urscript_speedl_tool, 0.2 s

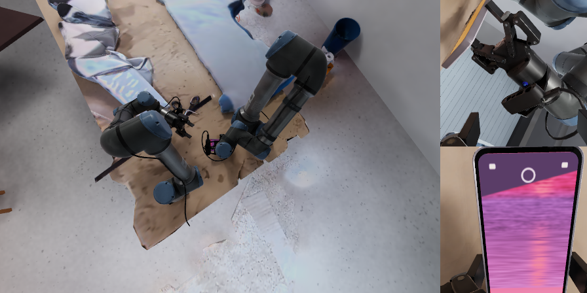R 10 1114 176, -3 97 24, 0 -24 97, 79. L -156 998 233, 84 -6 -53, 27 -81 52, 88. Camera 1163, 0 99 15, 100 0 0

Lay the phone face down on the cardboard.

speedl(in_tool([0.035, 0.022, -0.036, -0.38, 0.27, 0.01]), a=5) # right
rq_move(143) # right
speedl(in_tool([0.000, 0.000, 0.000, 0.00, 0.00, 0.00]), a=5) # left
rq_move(0) # left
